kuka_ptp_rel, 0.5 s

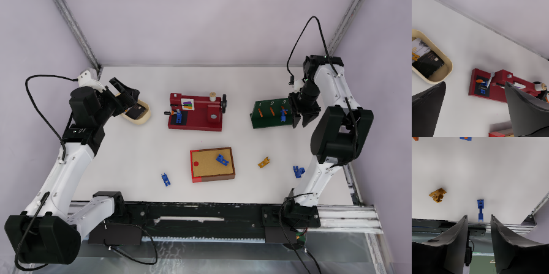R joints -7 109 98 -80 -1 -14, 316 -351 151, -1 1 -100, 12 -99 -1, 28. L joints 0 57 45 -6 5 -30, 344 273 259, 95 -9 -30, 8 -86 51, 82. Camera -147 -22 874, 48 2 -88, 2 -100 -1

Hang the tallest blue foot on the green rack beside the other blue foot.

R: PTP_REL {A1 -2.45, A2 -11.67, A3 -19.74, A4 7.26, A5 -0.02, A6 -2.98}
R: GRIP(32.9)
